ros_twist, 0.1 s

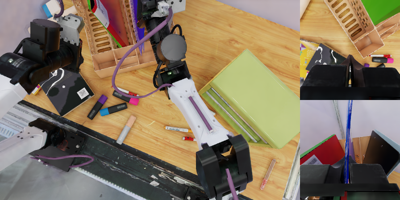R 478 168 298, 70 65 31, 71 -68 -18, 6. L 285 310 131, 61 1 -79, 5 -100 2, 0. Camera 155 1 749, 15 6 -99, 40 -92 0

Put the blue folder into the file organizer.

right_twist: {linear: {x: 0.013, y: 0.009, z: 0.000}, angular: {x: 0.00, y: 0.00, z: 0.00}}
right_gripper: {position: 0.000}
left_twist: {linear: {x: 0.000, y: 0.000, z: 0.000}, angular: {x: 0.00, y: 0.00, z: 0.00}}
left_gripper: {position: 0.000}
